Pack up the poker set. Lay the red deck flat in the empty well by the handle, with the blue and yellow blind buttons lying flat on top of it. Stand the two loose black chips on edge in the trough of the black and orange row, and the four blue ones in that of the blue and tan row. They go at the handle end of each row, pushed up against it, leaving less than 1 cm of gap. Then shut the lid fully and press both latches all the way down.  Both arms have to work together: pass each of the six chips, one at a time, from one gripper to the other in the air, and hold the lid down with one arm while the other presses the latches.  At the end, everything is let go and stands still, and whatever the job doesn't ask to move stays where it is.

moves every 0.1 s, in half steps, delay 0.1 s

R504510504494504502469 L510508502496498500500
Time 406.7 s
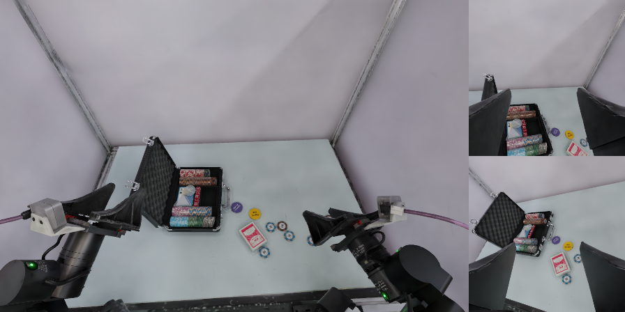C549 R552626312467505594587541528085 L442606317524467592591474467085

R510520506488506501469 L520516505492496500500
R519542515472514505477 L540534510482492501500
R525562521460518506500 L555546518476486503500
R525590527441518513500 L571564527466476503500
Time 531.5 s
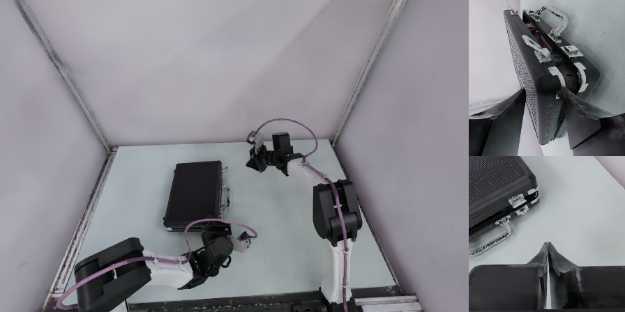C549 R515690400425548546553501585000 L482701342515534593515592463046

hold
L498502494
L498504490
L499506480
L495508472
L494510462
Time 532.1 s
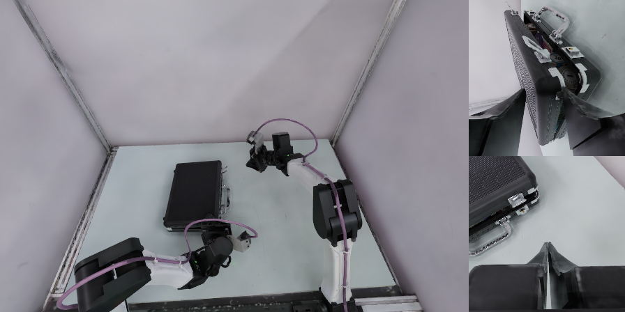C549 R515690400425548546553501585000 L482700342515534593517592464046

L492514454
L486512451496500506500
L478506451496498508500
L466494458490496510500
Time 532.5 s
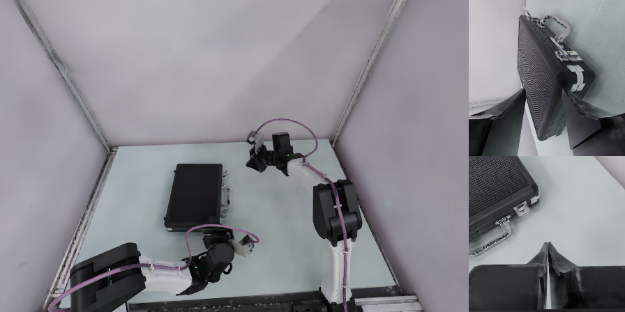C549 R515690400425548546553501585000 L486695337519529594524591467046

L456492464483494513500
R496500500 L442504493468488505460
R490502502 L439516519454484492460
R480504501 L438534553435478473465
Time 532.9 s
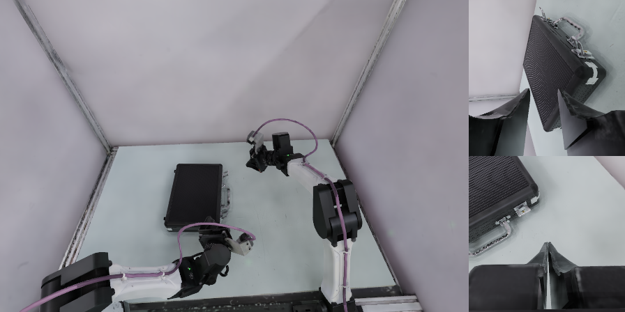C549 R515690400425548546553501585000 L483685336519530594535587466005

R470506503 L433552573420476458495
R458508506 L437568575408478448500
R449504512 L445580566402480442500
R441500517506502502500 L456586554399484436500
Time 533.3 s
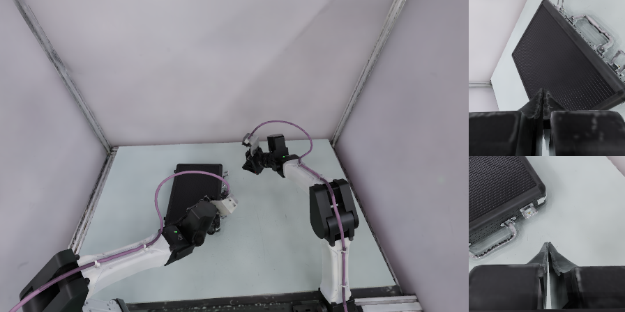C549 R510694398425550543552503586000 L471679357515545588567561457000

R437492523508502504500 L466600545395486433500
R439486525510504504500 L473614531400492442500
R441486525510504504500 L479616519408494448500
R451484526510506504500 L488620503425502465500
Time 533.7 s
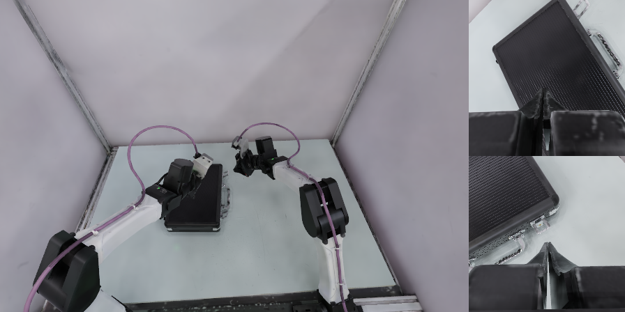C549 R500697398425551542551504586000 L463683374524563574586522453000

R457484526510506504500 L492620496441506477500
R469482525510506504500 L497612482454508488500
R479480525510504504500 L499602478462508494500
R487476523510504504500 L501584472470508497500
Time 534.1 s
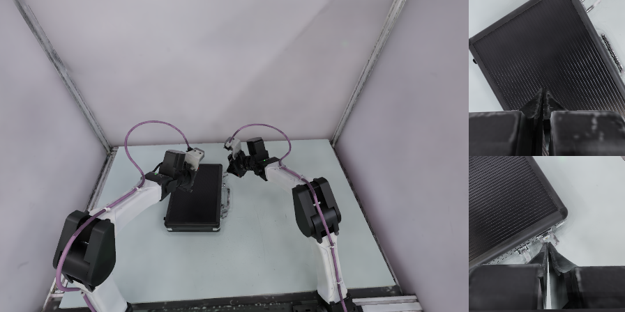C549 R494698398425551543551503586000 L461693379530571564587507451000

R493474522510504504500 L501574472474506497500
R495474520510504504500 L501564472478506497500
R495474518510502504500 L499566470476506499500
R495476518510502504500 L497570466474504501500
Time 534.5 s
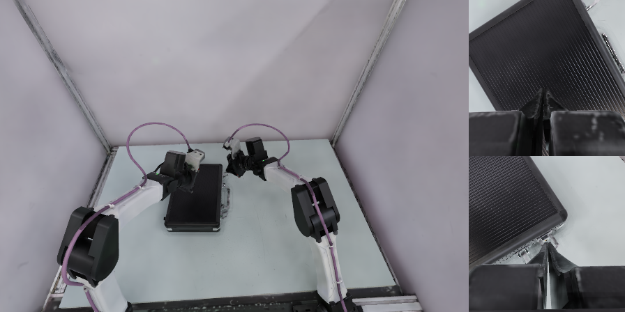C549 R494698399425551543552503585000 L462694380532569564587506451000

R493476518510502504500 L494572462472504503500
R495476516508502504500 L494570460472504503500
R495480512506502502500 L494568460474504501500
R498490506 L494566460474504501500
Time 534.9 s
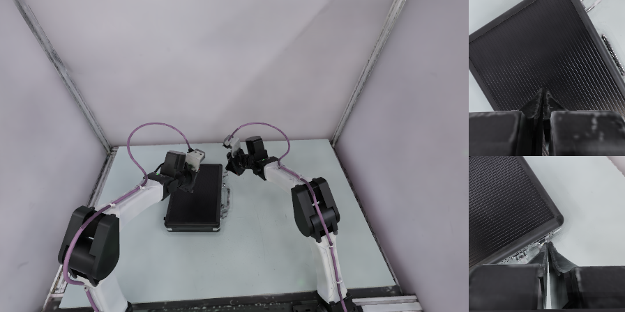C549 R494695401425548546552501585000 L462695380532570564587505450000

L494564462474504503500
L494552464478502503500
R500504498 L495534470484502503500
L495516480490502502500
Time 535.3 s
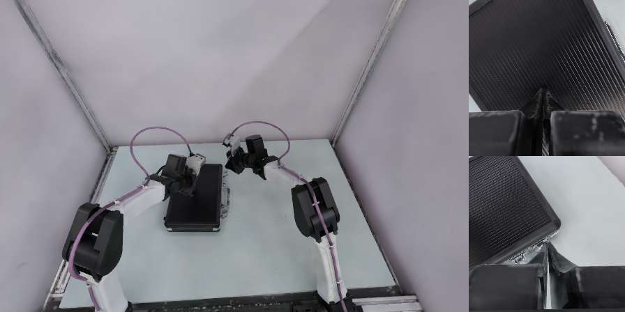C549 R493695402425547546553500585000 L462700378533574559586502449000

L495516480490500502500
L495516480490500502500
L497516480490500504500
L497516480490500504500
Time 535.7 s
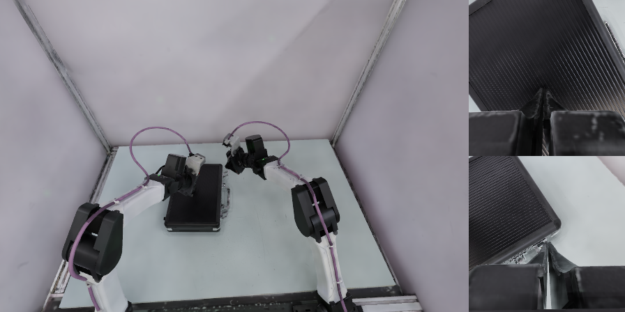C549 R493695402425547546553500585000 L462700378534574558586501449000

L497514482492500502500
L497514484492500502500
L497514484492500502500
L497514486494500504500
L497514488494500504500
L497512488494500504500
L494512490494500504500
L494512490494500504500
L494512490494500502500
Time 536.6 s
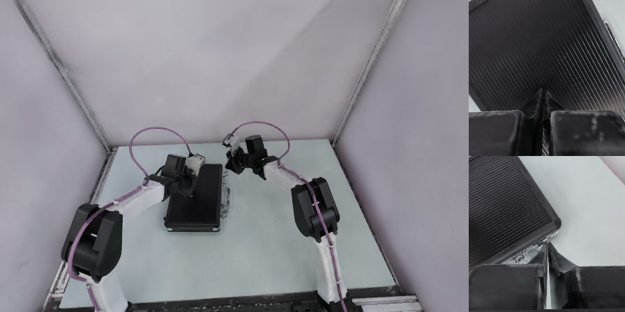C549 R493695401425548546553501585000 L462700377534574558586501449000

L496512490494500502500
L496512490494500504500
L496512490494500504500
L496512490494500502500
L496512490494500502500
L496512490494500502500
L496512490494500504500
R500516500 L496512490494500504500
R500532498 L496512490494500502500
R504544500 L496512492494500502500
R510552500 L496512492494500502500
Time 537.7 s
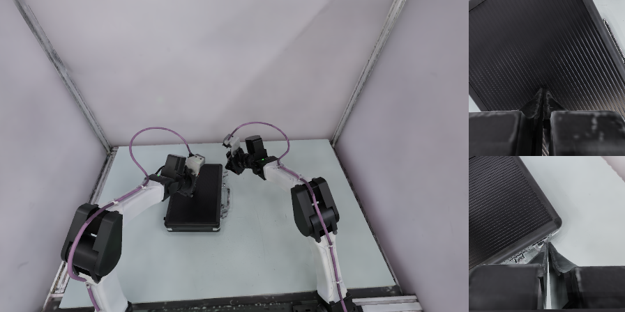C549 R493696402425548546553501585000 L462700377534574558586501449000

R516554501 L498512490494500504500
R524552501 L496512490494500504500
R526544503 L496512490494500504500
R526542503 L494512492494500502500
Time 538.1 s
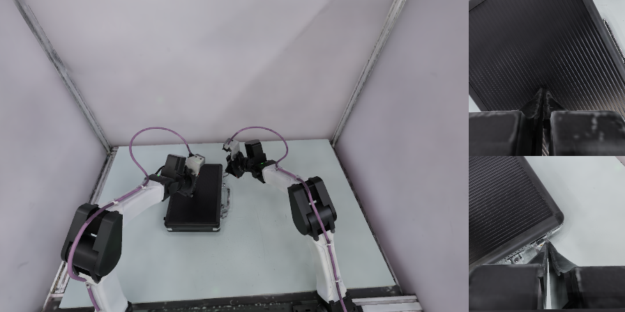C549 R493702401425548546553501585000 L462700377534574558586501449000

R524540503 L496512492494500502500
R520540501 L496512490494500504500
R514540499 L498512490494500504500
R508536496 L496512490494500502500
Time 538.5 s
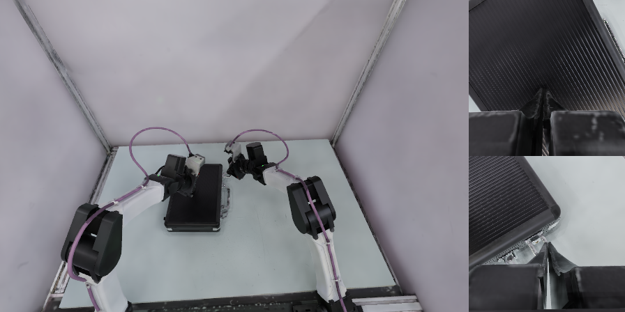C549 R495706402426548546554501584000 L462700377534574558586501449000

R502532496 L496512492494500502500
R498530494 L494512492494500504500
R494528494 L498512490494500504500
R490528494 L496512492
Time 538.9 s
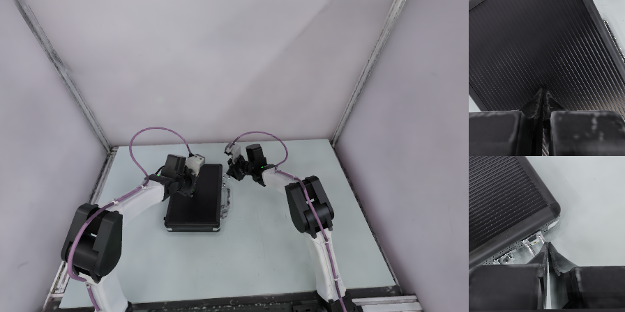C549 R495709403426548547554501584000 L462700377534574558586501449000

R484526491 L496512492494500504500
R478522491 L494512492
R476516491 L496512492
R476510493 L496512492
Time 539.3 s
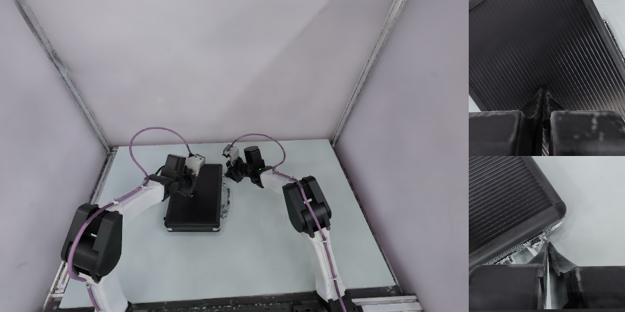C549 R492712402425549546553501585000 L462700377534574558586501449000

R476504495 L496512492
R474500493 L496512492
R476496493 L496512492
R476496491502494504500 L496512492494500502500
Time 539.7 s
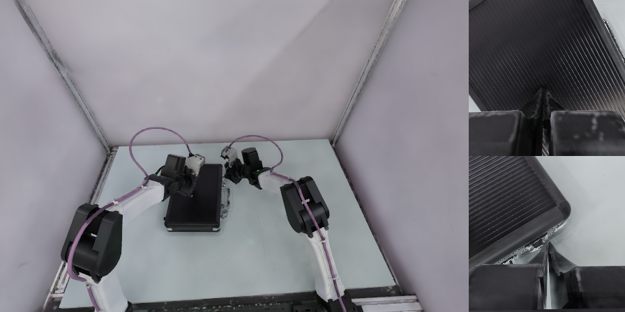C549 R492713402427550547555500584000 L462700377534574558586501449000

R476494491502494506500 L496512492
R476494489502494506500 L496512492
R476494489502494506500 L496512492
R478494489502492506500 L498512492
